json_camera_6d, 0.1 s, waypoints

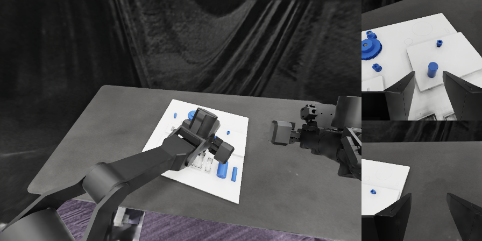R 341 31 467, 13 -16 98, 99 11 -11, 46. L 112 63 566, 49 -4 87, 77 49 -41, 36. Camera 555, -1 -64 -77
{"right": {"position": [0.341, 0.031, 0.467], "rotation": [0.093, -0.981, -0.170, 0.987, 0.113, -0.112], "gripper": 0.046}, "left": {"position": [0.112, 0.063, 0.566], "rotation": [0.413, -0.871, -0.265, 0.770, 0.490, -0.409], "gripper": 0.036}}

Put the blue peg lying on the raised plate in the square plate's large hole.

{"right": {"position": [0.341, 0.031, 0.467], "rotation": [0.093, -0.981, -0.169, 0.987, 0.112, -0.111], "gripper": 0.047}, "left": {"position": [0.117, 0.077, 0.568], "rotation": [0.416, -0.872, -0.259, 0.769, 0.489, -0.411], "gripper": 0.036}}
